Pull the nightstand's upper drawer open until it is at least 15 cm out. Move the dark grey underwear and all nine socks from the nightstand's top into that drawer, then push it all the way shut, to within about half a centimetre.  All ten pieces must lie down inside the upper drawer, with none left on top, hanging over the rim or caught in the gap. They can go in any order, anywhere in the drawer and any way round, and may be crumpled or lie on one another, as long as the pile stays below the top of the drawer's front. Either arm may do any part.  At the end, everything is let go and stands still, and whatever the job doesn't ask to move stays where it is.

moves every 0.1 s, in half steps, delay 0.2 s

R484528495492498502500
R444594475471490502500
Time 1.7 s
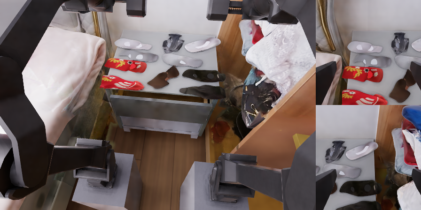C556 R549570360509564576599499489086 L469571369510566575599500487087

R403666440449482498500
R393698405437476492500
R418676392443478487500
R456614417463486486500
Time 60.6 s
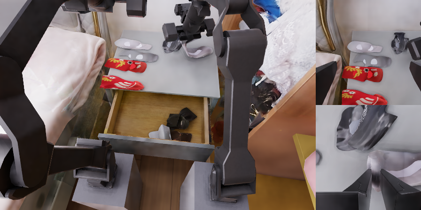C556 R522623397488595530597505523007 L469571369510566575599500487086

R466442362489532508494
R476452357490534507493
R484464355490534507493
R492476357489532506494
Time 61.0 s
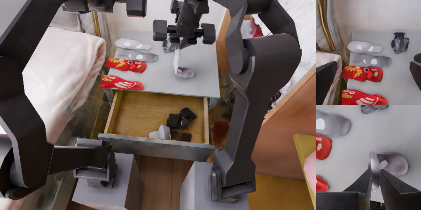C556 R514610372489596526599511502007 L469571369510566575599500487086

R501490366491530505493
R506498379493528504493
R508506396493524504493
R511510415495520503494
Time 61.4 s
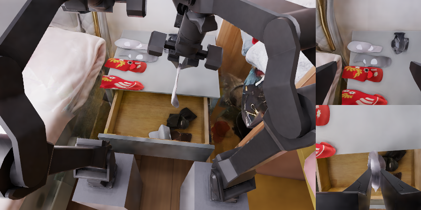C556 R513605344491597523597514479007 L469571369510566575599500487086

R511510440496516502493
R506506465498510501493
R501502486
R500502496
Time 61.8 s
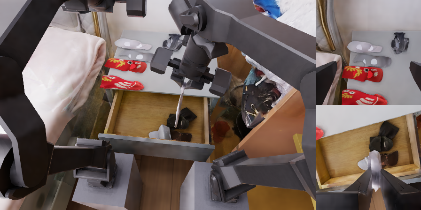C556 R515606330492597521593515467007 L469571369510566575599500487086

hold
hold
hold
hold
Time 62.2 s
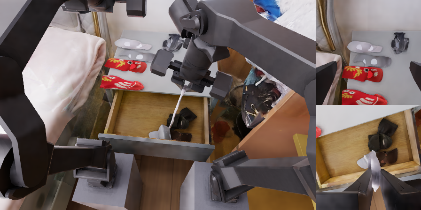C556 R515606328492597521592515465007 L469571369510566575599500487086

hold
hold
hold
hold
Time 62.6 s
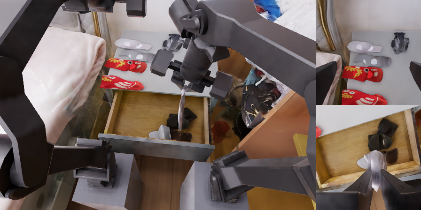C556 R515606328492597521592515465007 L469571369510566575599500487086

hold
hold
hold
R498510505
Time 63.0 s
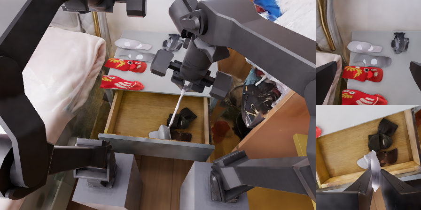C556 R515606328492597521592515465007 L469571369510566575599500487086

R498540513495500498494
R494584519488500495494
R496620518483500493494
R500640509483500493494
